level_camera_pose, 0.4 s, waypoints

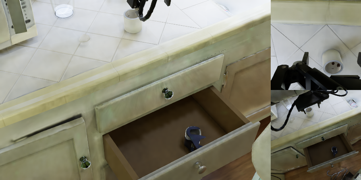R 47 645 904, -6 99 16, -86 3 -50, 88. Camera 757, 0 73 68, 100 0 0
R512661476494599516414503450088

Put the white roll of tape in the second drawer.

R502663484492598515414500450088
